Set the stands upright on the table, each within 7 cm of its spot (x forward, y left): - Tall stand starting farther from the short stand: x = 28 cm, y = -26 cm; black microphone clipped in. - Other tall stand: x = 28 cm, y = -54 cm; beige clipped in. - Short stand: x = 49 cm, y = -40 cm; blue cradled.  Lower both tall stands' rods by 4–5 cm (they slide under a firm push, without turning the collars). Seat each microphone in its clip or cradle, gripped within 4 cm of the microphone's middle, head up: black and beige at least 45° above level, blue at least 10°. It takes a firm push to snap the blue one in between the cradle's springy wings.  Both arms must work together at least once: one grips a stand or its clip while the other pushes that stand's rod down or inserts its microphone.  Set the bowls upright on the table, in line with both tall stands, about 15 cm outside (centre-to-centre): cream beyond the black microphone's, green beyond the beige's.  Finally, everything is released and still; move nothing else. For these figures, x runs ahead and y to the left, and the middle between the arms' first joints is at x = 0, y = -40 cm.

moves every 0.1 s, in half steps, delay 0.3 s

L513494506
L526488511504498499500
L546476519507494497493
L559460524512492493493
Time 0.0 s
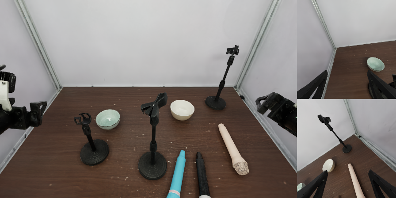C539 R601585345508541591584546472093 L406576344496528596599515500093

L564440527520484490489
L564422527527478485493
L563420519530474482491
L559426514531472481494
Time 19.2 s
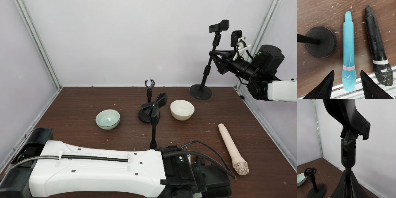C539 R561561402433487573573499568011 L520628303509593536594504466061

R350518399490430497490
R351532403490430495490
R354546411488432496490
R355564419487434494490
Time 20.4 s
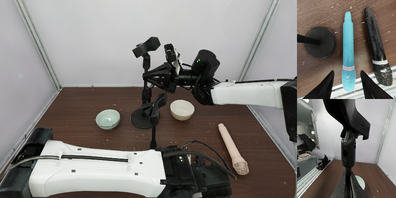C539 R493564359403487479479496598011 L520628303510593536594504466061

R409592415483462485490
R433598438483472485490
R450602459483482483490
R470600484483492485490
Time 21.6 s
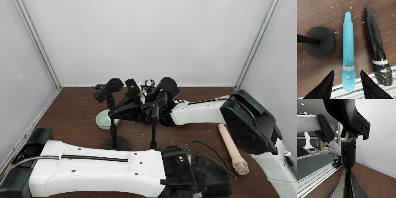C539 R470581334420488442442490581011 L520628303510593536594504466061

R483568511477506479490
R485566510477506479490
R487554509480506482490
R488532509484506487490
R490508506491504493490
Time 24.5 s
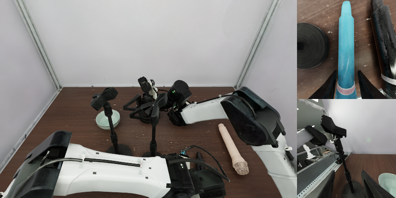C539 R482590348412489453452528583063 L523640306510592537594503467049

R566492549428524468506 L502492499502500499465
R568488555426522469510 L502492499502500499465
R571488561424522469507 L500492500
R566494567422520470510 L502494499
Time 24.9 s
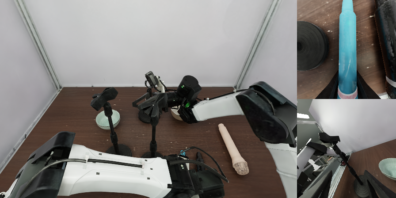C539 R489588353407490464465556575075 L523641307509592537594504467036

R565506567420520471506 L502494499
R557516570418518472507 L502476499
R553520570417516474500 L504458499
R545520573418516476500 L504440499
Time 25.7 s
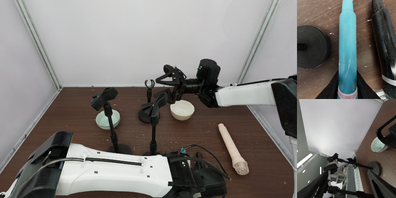C539 R507583370401497486494597525090 L523637307509592538594504467036

R530552576416514481500 L493452498
R524564579416514481500 L495466498
R521570578416514481500 L497468497
R517566566425514484500 L501466497
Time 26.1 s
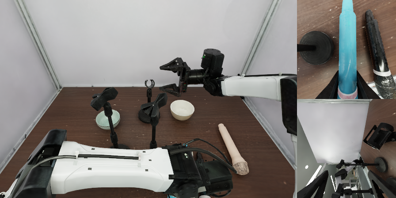C539 R511578379400501493501600496090 L523631307508592538594505467036

R515560554437512486500 L504468499500500494490
R511556539453508490500 L504470500499500492490
R510552526467504493500 L504476500500500494490
R510552520479502495500 L504486499
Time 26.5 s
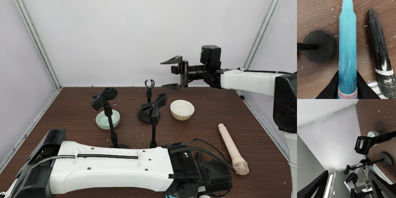C539 R513581388400506499506593465090 L522630307506592538594507467036

R509548518486502497500 L503500497
R509546518489502498500 L501510497
R509546518490502497500 L499512498
R508542516492500497500 L499512498
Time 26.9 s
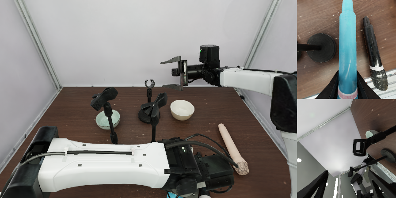C539 R514582389400509500507588453090 L523625307510592538594503467036

R506526510 L499512498
R503508501 L499512498
R500490496 L499512498
R498484494505498502500 L499512498
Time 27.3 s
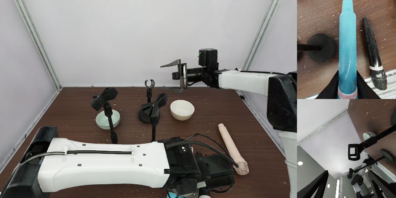C539 R515588392401510501508585448090 L523625307510592538594503467036

R498484494505498502500 L499510498
R498486494 L499510498
R498488494 L500510500
R498488494 L499510498
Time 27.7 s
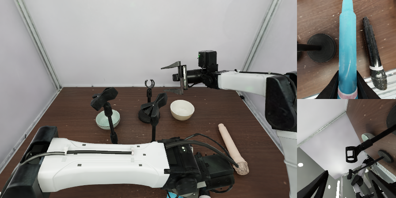C539 R515589392401511502508585448090 L523625307510592538594503467036

R498488494 L499510498
R499488496 L499510498
R501490497 L500510500
R501490497 L500508500
R501492497 L500506500
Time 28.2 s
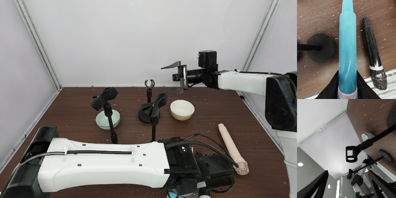C539 R515589392401511501508585448090 L523625307510592538594503467036

R500492496
R501494497
R501494497
hold
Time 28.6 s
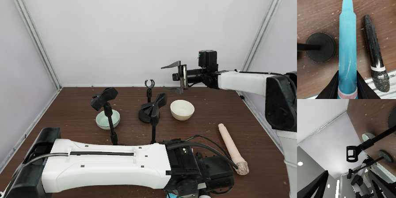C539 R515589392401510501508586449090 L523627307509592537594504467036

hold
R500506500
R500508500
R500508500
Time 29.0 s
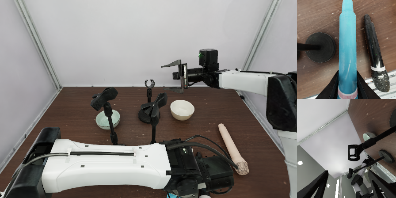C539 R515587392400510501508586450090 L523627307509592537594504467036

R500508500
R500508500 L508474499501500491490
R500508500 L516450498501498485490
R500506500 L528410496501496474490
R500504500 L540368493500494461490
L543330494500492451490
L526358494500494461490
L520344490499494458490
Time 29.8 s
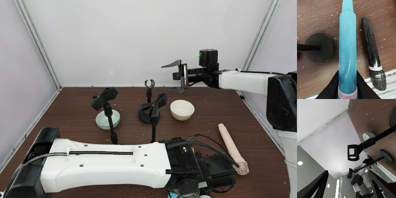C539 R515588392400510501508586449090 L525624307512592538595501467036

L517336494498492456490
L518318495497490448490
L509350496497492458490
L497344508495490455490
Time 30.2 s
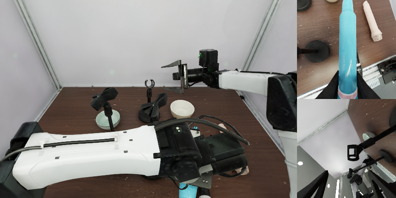C539 R515588392400510501508586449090 L531607307527588539594484470036

L488338518493488453490
L478328538488486447490
L480352536491488454490
L466348552490484452490
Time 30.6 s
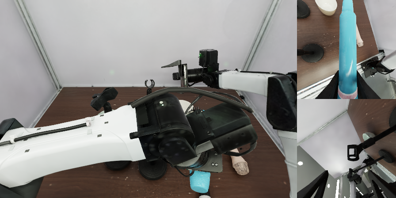C539 R515588392400510501508586449090 L534589307542582539590467473036

L462348564487482449490
L458342574484482442490
L462372557486486454490
L454376569486484452490
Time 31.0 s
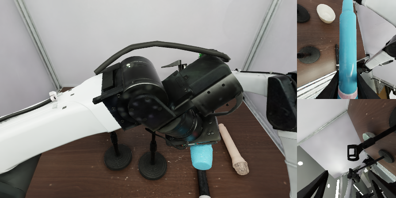C539 R515588392400510501508586449090 L532573313554575539584450480036

L458376574484484448490
L462396583481486450490
L461406592481484451490
L463414587485486455490
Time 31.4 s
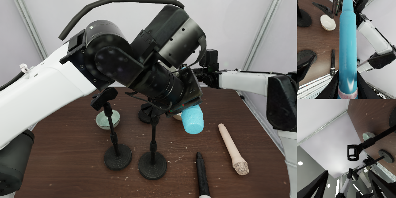C539 R515588392400510501508586449090 L525561325561568540576436493036

L477420552491492461490
L483432545492496462490
L483442550491496465490
L477452567488492464490
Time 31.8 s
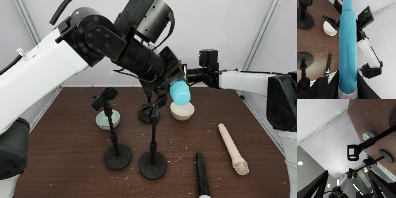C539 R515588392400510501508586449090 L519557341565565540568427509036

L477452563492492469490
L480468564491492471490
L486472557491494471490
L487486567488494470490
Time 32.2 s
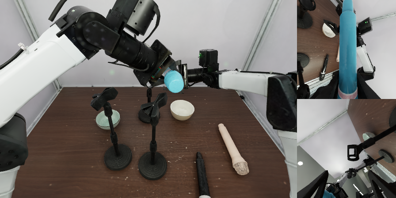C539 R515588392400510501508586449090 L515557351568562539560422518036

L488484558492494473490
L488486564492494473490
L494492562492494473490
L497502570489494472490
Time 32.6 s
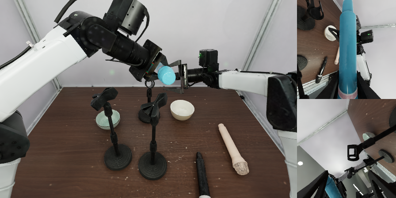C539 R515588392400510501508586449090 L511560360570561538554421528036

L499512563491496476490
L500526566489496478490
L503534568489496476490
L504536571489496476490
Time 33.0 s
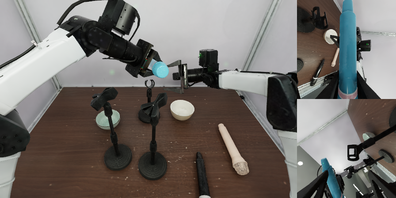C539 R515588392400510501508586449090 L507562369572558538547419535036

L505528562489496478490
L505522556492498479490
L507516545495500481490
L508510538497500480490
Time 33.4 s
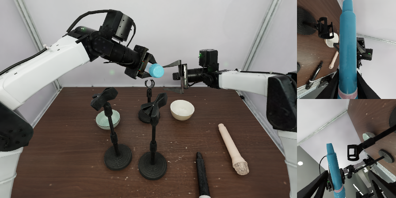C539 R515588392400510501508586449090 L505570378573557537541420544036

L506510538497500482490
L507510534496500484490
L506504528499500485490
L507502523499500487490
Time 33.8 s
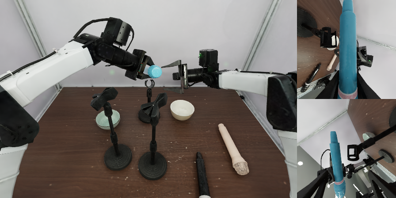C539 R515588392400510501508586449090 L504575384575556536536420549036

L506496521501502487490
L505498524501502487490
L503504525499500487490
L504508526499500487490
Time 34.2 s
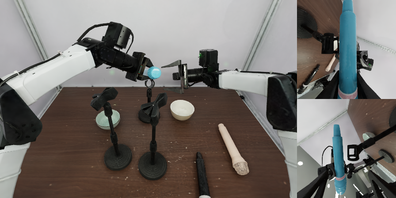C539 R515588392400510501508586449090 L504578387575555536533421552036

L503506520500500489490
L506500515501502491490
L507496512503502490490
L506492510503502490490
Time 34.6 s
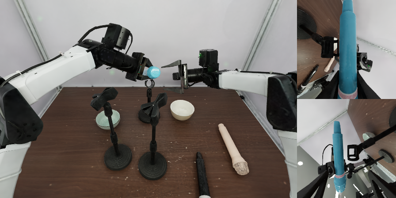C539 R515588392400510501508586449090 L504579389576554536531421553036

L506490510503502490490
L506490510503502492490
L504492509503502492490
L503496507
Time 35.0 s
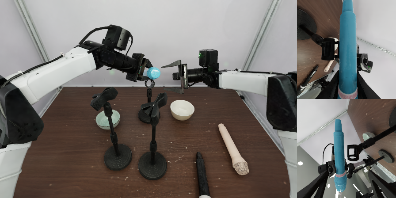C539 R515588392401510501508586449090 L504580389576554536530421554036

L501498504
hold
hold
hold
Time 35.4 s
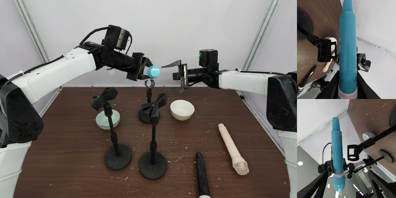C539 R515588392401510501508586449090 L504579391578551536528420552036

hold
hold
hold
hold
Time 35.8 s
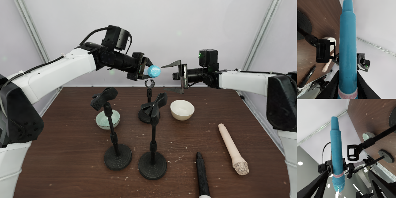C539 R515588392401510501508586449090 L505579391579550536527419552036

hold
R496502500 L499502496
R491502499 L498506494
R484504498 L499510492501500502490
R478504498 L498502490
R466506496500496500500 L500488489506500500490
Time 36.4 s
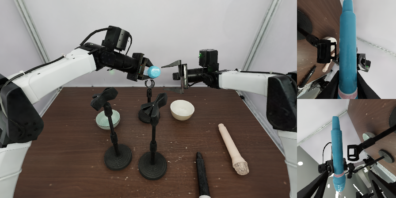C539 R515588392401510501508586449090 L505580391579551535528420553036

R457508493 L501486485506500500490
R447508495 L499488481
R444510500 L497490482
R453512507 L496490484
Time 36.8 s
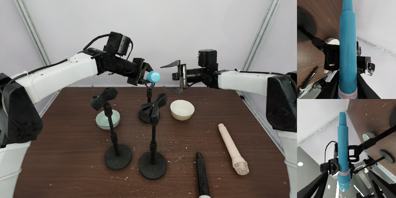C539 R514588391401510502508586449090 L505585391578552535528421554036

R459512510 L496488484
R463510510 L496488484
R465506509 L499486485
R464504507 L499484485
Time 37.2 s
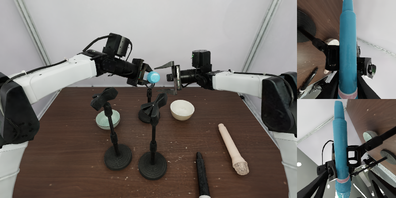C539 R507589390401511500509585448090 L504585391578551536528420553036

R468504506 L498484484
R471504507 L497486486
R471506507 L497486486
R469506508 L499488487
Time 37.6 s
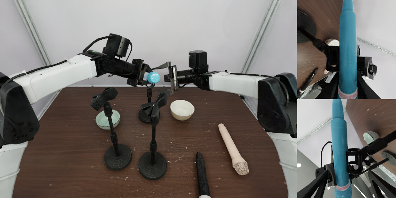C539 R504589390401511500509585448090 L504585391578551536528420553036

R472506506 L499490492
R476506505 L499494498
R481504505
R483502506 L500500504
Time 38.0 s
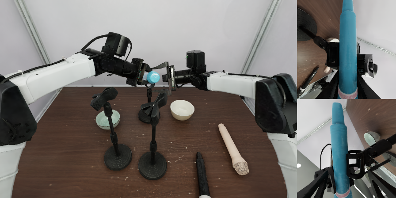C539 R502589390401511501509585448090 L504584389578552536529420553036

R485502506 L500500504
R487504505 L500500504
R492502501 L500500504
R496498500 L500498504
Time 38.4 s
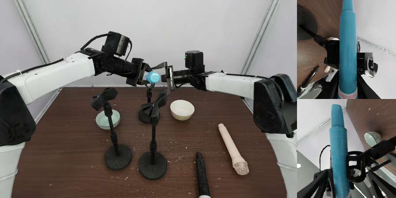C539 R501590391401511501509585448090 L504584388578552536529420553036

R498494501 L500500504
R500494500
R500496500
hold
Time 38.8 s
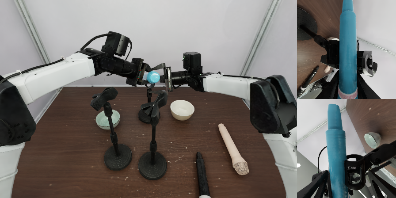C539 R499591391401511500509585449090 L504584388578552536529420553036

hold
hold
R501502497500500500481 L503500501
R501504497500500500481 L502502499
R502508495500500500476 L504510494
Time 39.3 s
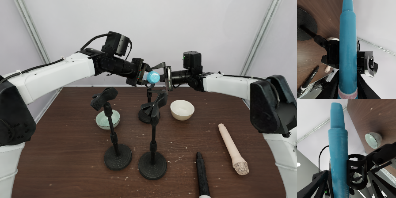C539 R499590391401510500509586449090 L504584388578552536529420553036

R503514492500500500489 L503518492
R503518490497500499478 L502520489
R503514490500500500484 L501520487
R503514490502500499487 L503522486
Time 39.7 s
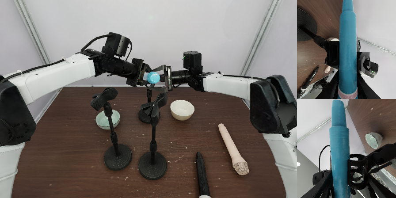C539 R499590391401510500508586450067 L504584389578551536529420552036

R505514490502500499460 L503522486
R504514488500500500460 L502526484494498500490
R505518485499500498460 L504530481492498501490
R506514487497500499460 L503522486492498501490
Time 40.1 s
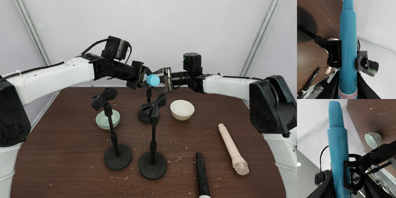C539 R499591391400509500508586449057 L504586388578550537529418549036

R506508487497498497463 L502506493495498498490
R505508490497500497463 L502504495496498500490
R505506490495500498462 L502504495496498500490
R505506490 L502504495496496500490
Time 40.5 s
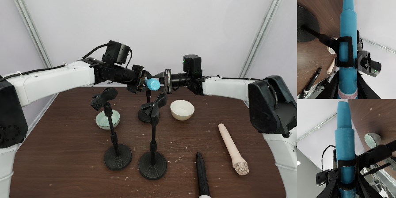C539 R499593390400509500507587451038 L504589386578551536530419550036

R505506490 L502504495494496500490
R505506490494500496490 L500504496496496500490
R503506492494500496490 L501502497495498498490
R502504495494500496490 L499502498495498498490
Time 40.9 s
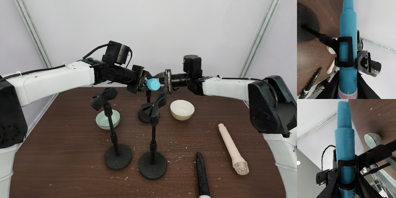C539 R499593390400508500507587451038 L504589386578551536530418550036

R502504495
R500504496
R501504497
hold
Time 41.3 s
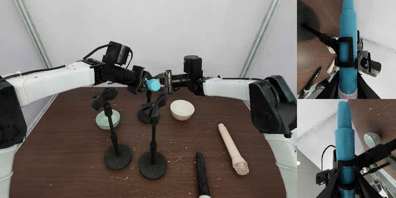C539 R500593389400509500508587451038 L505589385578551536529419550036

L499502503
L497502503
L499502503
R500502500500500500526 L497502503498498501521
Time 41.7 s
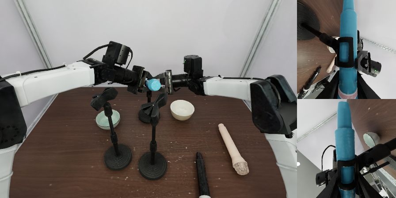C539 R500593389400510500508586450038 L505589385579550536529419551036

R500500500500500500526 L497502503498498501521
R500500500500500500525 L496502501498498501520
R501492502506498504500
R499486503508498505500 L502496499507504502500
R501486502508498505500 L502496499507504502500
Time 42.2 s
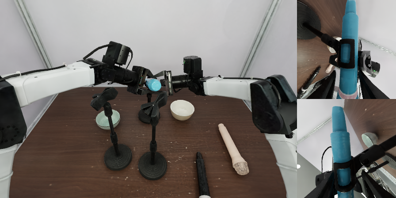C539 R500595389401512501510584447062 L504590385578551536527420554054

R516484502508498505500 L489488494507504502500
R531484503508498503500 L477480490505504502500
R562486500510500503500 L449474483508504503500
R587478497513500501500 L426462479510504505500
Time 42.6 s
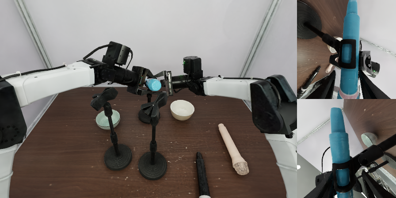C539 R500595389401512501510584447063 L504590385578552536527421555055

R608476486528504500500 L392472486516502509500
R614480479538506498500 L374482495522500513500
R595490457555508494500 L366512496530500523500
R571490440570508492500 L371532498537500529500
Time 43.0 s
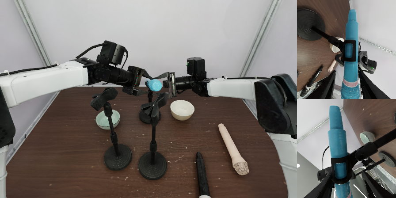C539 R506595387401512500510585448063 L498588383576552538529420552055

R551492433579508489495 L384544489545500534500
R538492436587512488495 L393544484550498536500
R526490439590514484493 L404538473556494539500
R514492437592514484500 L412528467558492540500
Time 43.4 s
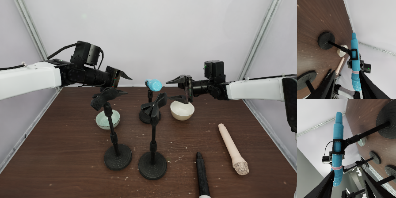C539 R520596379401515506512592464063 L477590381570555546536418545055

R503490435592512482500 L422520459561488541500
R501490437592512482500 L429516455562486543500
R501490442592514482500 L439514447562484545500
R503492441590516482500 L448512438561484547500
